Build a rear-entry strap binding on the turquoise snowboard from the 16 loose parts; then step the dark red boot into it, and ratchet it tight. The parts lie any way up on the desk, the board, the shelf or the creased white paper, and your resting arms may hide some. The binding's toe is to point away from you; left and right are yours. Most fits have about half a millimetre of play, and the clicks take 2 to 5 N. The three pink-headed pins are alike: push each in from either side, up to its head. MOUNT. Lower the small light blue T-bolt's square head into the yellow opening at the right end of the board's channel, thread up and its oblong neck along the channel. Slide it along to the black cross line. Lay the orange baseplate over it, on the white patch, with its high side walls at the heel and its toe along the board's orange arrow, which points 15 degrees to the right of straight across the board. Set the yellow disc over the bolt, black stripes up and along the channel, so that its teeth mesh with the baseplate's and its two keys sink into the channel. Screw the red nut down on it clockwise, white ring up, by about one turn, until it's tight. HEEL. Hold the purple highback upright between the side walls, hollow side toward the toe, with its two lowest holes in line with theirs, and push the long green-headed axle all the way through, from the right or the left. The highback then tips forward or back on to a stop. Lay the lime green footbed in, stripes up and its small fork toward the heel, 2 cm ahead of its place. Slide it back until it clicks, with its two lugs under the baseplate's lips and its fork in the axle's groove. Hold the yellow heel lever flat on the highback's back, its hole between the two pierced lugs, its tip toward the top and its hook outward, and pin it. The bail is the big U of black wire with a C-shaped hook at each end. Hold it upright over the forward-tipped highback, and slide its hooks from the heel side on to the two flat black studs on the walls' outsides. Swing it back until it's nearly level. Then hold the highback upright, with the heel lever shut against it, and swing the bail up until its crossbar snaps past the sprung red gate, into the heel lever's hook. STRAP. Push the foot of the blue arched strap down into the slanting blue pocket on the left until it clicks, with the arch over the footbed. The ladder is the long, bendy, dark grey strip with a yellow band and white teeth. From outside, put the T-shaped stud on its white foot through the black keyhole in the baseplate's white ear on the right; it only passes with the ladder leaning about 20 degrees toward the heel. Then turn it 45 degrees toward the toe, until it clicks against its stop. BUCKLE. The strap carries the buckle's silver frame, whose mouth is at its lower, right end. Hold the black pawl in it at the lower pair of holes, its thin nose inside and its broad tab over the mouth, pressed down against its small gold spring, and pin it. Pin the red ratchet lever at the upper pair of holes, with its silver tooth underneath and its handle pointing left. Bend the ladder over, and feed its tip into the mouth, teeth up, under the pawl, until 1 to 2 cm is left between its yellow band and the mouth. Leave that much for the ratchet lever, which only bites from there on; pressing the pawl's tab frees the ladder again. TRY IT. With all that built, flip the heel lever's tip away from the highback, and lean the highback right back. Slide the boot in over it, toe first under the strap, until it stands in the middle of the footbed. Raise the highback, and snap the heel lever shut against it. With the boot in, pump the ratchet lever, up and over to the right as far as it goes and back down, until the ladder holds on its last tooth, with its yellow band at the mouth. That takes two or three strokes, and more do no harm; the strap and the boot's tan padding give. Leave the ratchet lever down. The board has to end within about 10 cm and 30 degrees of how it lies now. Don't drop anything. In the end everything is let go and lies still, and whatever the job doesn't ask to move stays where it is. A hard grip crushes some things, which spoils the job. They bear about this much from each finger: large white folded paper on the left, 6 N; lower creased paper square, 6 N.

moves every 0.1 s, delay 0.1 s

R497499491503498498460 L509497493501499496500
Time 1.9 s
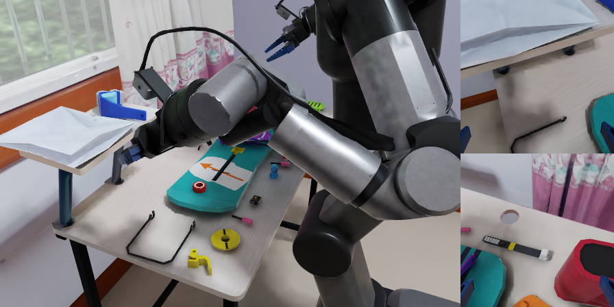C529 R531587574421561504505499600101e628561523 L455587410439559553566500575101e553565348

R493498482506495495460 L519493485502498492500
R486497463511489491460 L535487470502497485500
R481496449515485488465 L548483460502496479500
R477494439516481486478e497474533 L550483453501494477500
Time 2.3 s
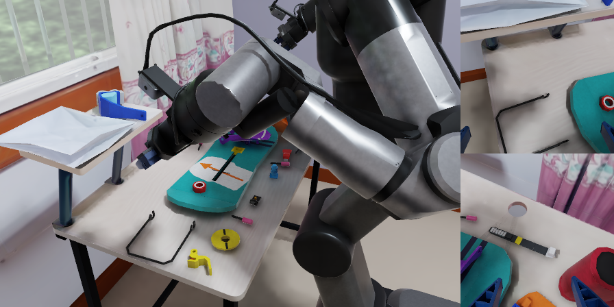C529 R527586564427568505494487599048e627558526 L467584402449567555563485577101e557558343

R476492437517480486492e484465550 L549486452501493476500e525441472
R479496436517477485500 L533505451499492476500e515443474
R480499436515476485500 L521524452498491476500
R488509442514476486500e438468545 L510527467499494482500
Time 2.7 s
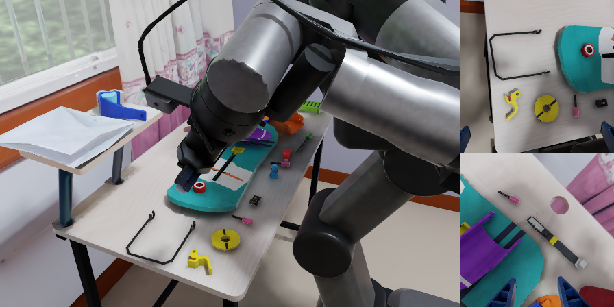C529 R518585538443582503463472588033e618548543 L483582382470581551545465582101e564539332

R496519446514475487500e437477531 L502525479500496488500e487477488
R508533450513475485500 L499514490500498494500e492474490
R512539450511475486500 L502506496499499497500
R515542449508474486500
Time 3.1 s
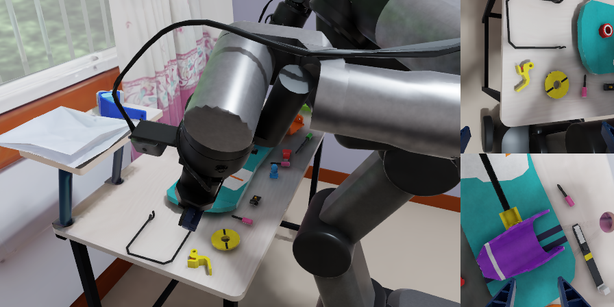C529 R518596516462592502430469564033e593541554 L484590375480585549535460584101e560530328

R516543452508474485500 Le499485496
R514543453507474486500e433500485 Le499482496
R514542454506473486500 L503501499
R514540456504475487500
